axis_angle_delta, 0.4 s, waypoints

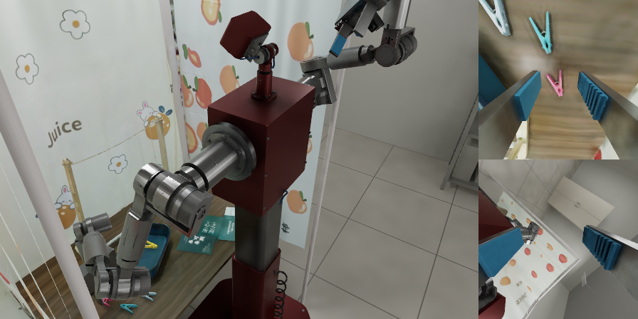R -200 8 914, -4 87 -49, -63 36 69, 74. L 344 405 70, -6 -1 -100, -8 100 -1, 46. Camera -437 756 1142, 46 -68 -58, -83 -56 0

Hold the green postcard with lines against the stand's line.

right position: -15.3 -2.7 -16.7; rotation: -0.64 0.03 0.77 38.6
left position: 0.0 0.0 0.0; gripper: 4.6
